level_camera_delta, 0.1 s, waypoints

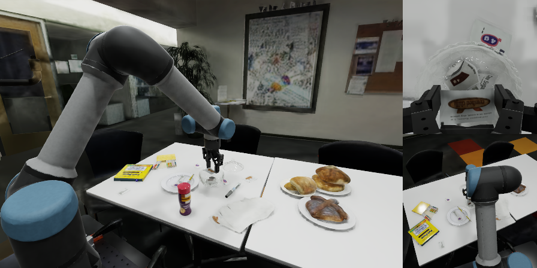R 42 444 879, 0 100 0, 59 0 -81, 54. Camera 527, -1 29 96, 100 3 0

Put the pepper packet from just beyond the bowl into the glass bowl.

R502534500500500500491
